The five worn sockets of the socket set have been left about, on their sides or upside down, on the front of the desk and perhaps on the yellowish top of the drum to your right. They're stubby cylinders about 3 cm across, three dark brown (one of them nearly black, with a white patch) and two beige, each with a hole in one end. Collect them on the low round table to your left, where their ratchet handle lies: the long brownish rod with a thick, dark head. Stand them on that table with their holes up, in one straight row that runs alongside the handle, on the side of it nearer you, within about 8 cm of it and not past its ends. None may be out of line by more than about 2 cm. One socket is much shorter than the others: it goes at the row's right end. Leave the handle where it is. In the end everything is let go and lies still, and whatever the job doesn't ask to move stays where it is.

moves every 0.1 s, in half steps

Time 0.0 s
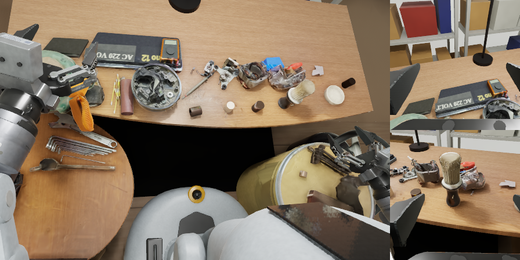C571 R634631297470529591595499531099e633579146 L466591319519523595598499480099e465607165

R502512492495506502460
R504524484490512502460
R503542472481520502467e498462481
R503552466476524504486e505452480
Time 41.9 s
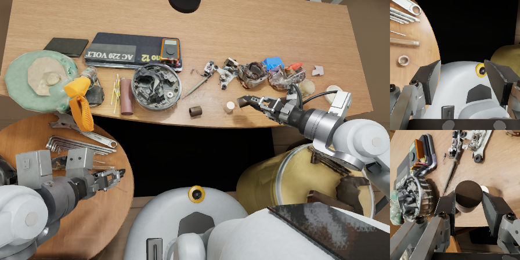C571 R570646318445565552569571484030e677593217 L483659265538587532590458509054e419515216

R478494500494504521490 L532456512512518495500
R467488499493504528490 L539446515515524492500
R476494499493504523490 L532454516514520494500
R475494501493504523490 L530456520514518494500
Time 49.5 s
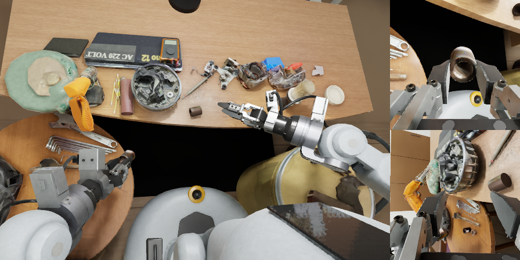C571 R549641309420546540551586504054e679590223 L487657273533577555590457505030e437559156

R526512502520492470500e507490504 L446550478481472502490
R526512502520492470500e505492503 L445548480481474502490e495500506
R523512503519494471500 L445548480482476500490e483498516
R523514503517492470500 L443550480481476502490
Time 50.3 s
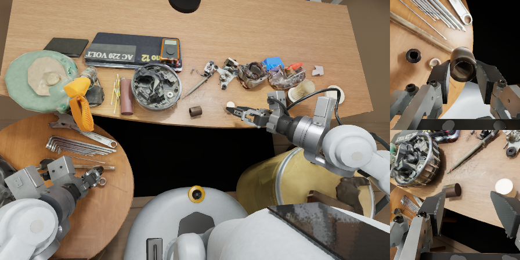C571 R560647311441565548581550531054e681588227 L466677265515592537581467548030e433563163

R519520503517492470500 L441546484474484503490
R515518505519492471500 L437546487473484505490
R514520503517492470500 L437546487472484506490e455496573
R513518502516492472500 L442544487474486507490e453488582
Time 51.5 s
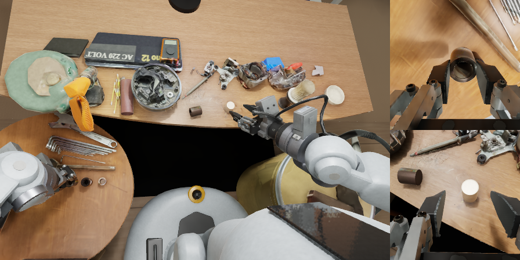C571 R566655314462571559588507548054e678590234 L446694259504600502572496569030e420566189

R504510502504498493500 L487512498492498503490
R505508503504498493500e500494518 L488512496493498501490e499508515
R504508502504500493500e500492522 L488514496495498502490e496506516
R505508503504500493500 L488512496494498504490
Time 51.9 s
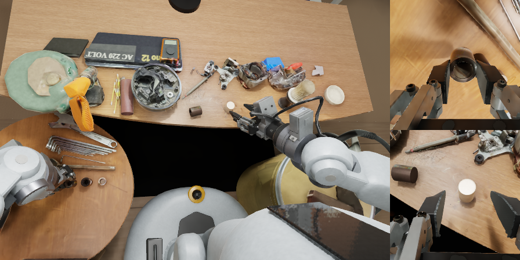C571 R567656315465571561587501549054e677590236 L444697258503600497572500570030e420568191

R502508501 L491506500
R502504501 L497502501
L496500498
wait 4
R496514507 L496514500
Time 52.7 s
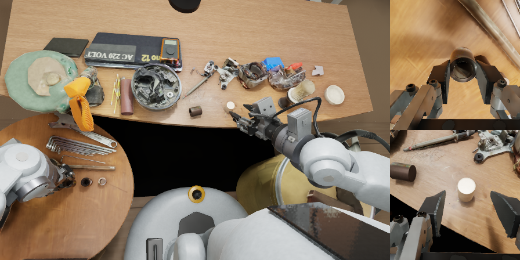C571 R567657315466571561587500549054e677591237 L444698258502600496571501570030e421570191

R492526516 L496526503
R496520513 L499520502
R496516512 L499516502e497502510
R494516513e496498518 L496518503e496502512
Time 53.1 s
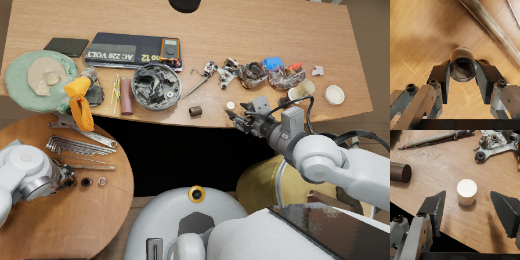C571 R566661317466571561587500549054e675593238 L444702258502600496571501570030e422573192

R495518511e496498521 L496518500
R497516510 L496514503
R496514507 L501514503
R496512509 L501512503
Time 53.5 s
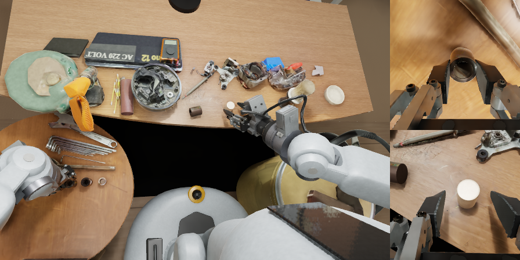C571 R565664319466571561587500549054e674593241 L443705258502600496571502570030e422575193

R496512509 L502512501e496498512
R496512509 L501512503e496498513
R497506505e500494513 L496508503
Re503492513 L498504504
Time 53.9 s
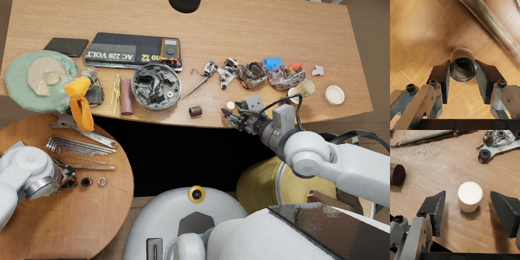C571 R564666320466571561587500549054e673594243 L443707258502600496571502570030e422575194

hold
hold
hold
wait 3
R500500500500500500460 L500500500500500500525
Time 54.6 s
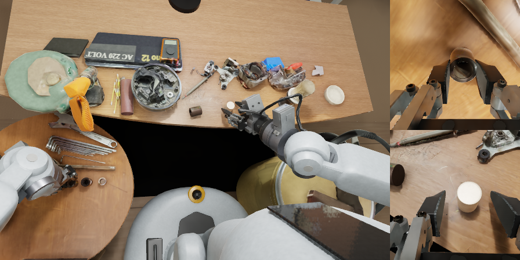C571 R564666320466571561587500549054e673593243 L443707258502600496571501570030e422576194

R500500500500500500460 L500500500500500500525
R500500500500500500471 L500500500500500500519
R500500500500500500489 L500500500500500500505
R500500500500500500489
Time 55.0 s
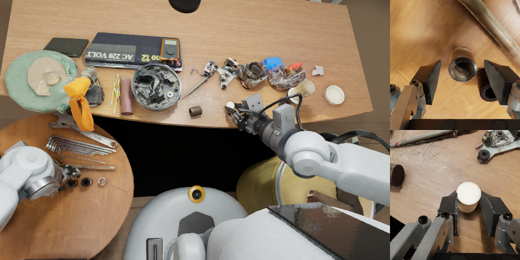C571 R564666320466571561587500549026e673593243 L443707258502600496571501570054e422574194

R500500500500500500489
hold
R499480497 L500478500
R501460494 L502458501
R494448495493502514490 L512438508515508496500
R487450494484506528490 L526430511526518493500
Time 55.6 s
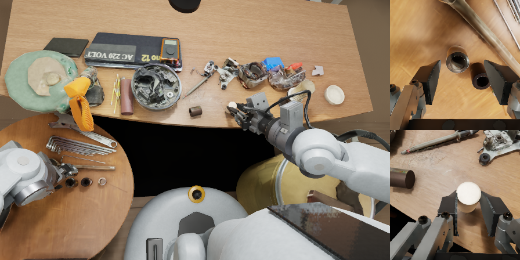C571 R564660318462572558588508547026e676590243 L443698260503600504573495568054e418561198

R487454500483510530490 L539432502526524493500
R480458499483508530490 L548436502527522491500
R486474497490504520490 L536462491514516494500e507388631
R487478500491506518490 L532466485513516497500
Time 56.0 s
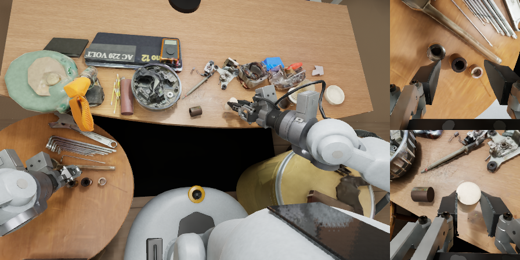C571 R561653318452571552587529540026e678587241 L450686262509597521581480556054e415531223

R475476492485506526490 L541450503522518495500
R482478500490504520490 L533458505518514495500
R482482500491504518490 L535462502516514495500
R472482497485506526490 L541452507522518495500
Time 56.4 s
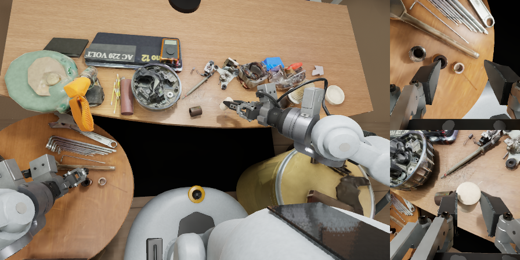C571 R556649316442567547582547534026e679586240 L457677265515593535586470542054e418523228

R482488500488504519490 L533462505517514497500
R483490503491504518490 L535462502517514497500
R472486497485506526490 L541450512524518496500
R480490499488504519490 L536462504515512496500
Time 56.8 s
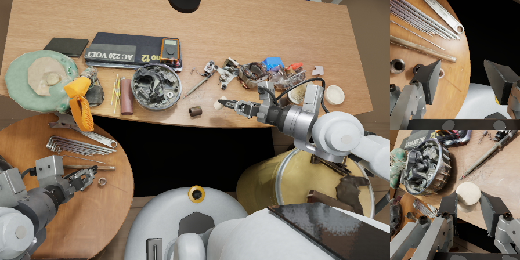C571 R551646316434561543574562526026e679587239 L464668267522586546589463527054e419518231

R479488501490504520490 L534462503514514498500
R471486499487504527490 L543450512523520498500e504482488
R478492500490504520490 L535460506517514497500e498490477
R479494503488504519490 L534460508517512497500
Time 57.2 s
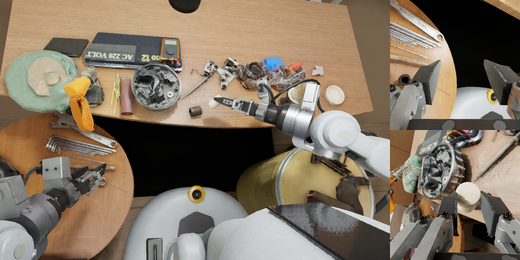C571 R546644315426554540564574519026e678589238 L470660269528579554591460511054e420515229

R470488498485502526490 L541450516521518499500
R479492501489502521490 L536460509516516499500
R479494501490504520490e487522487 L535458511516516499500e500486469
R471490499486504524490e482528487 L540450513518520500500e498484459
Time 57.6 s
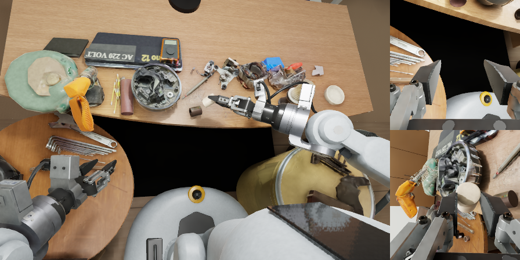C571 R542642315419546538553584512026e676592236 L477652271535572559591459495054e421512228

R475490501489502521490 L537456516516514499500
R479492505489502521490 L535456515516514499500
R474490503486502524490 L540450518518520500500
R477494502488500521490 L536456518515518501500e502484465
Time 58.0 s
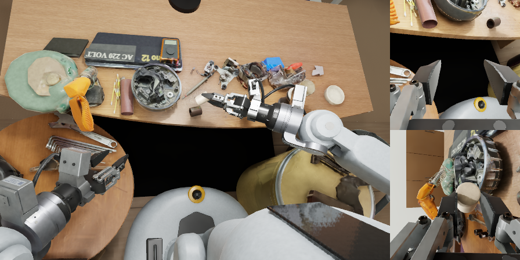C571 R536639315413535535538593502026e673596235 L485642274544564563589461478054e422509226

R477492502488500523490 L535456524515518501500e500486451
R471490504487502527490 L539450530517520502500
R477496502488502519490 L530460524513516502500
R477494502487500522490 L530462529511516501500e502492470
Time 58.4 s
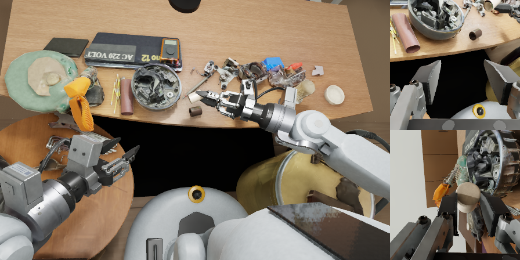C571 R530637315408521532520598493026e669601235 L492633280552558563585465461054e423506219

R468486502482498531490 L535456537513522500500e500496460
R480496504488500519490 L523468529509514500500
R479496505489500517490 L516478535508512502500
R470486503484498528490 L522472546510518503500
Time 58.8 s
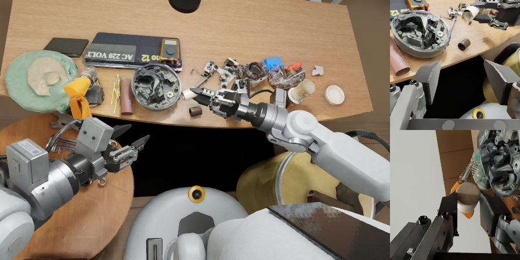C571 R525634315405508529503599483026e663606236 L498627287560554559580468448054e422507214

R462486504480498532490 L521470562511522501500e487528478
R466488505480498532490 L516476566508524502500e481544479
R467484504480496532490 L511482572508522502500
R467484504480496532490e464518527 L510486574508522502500
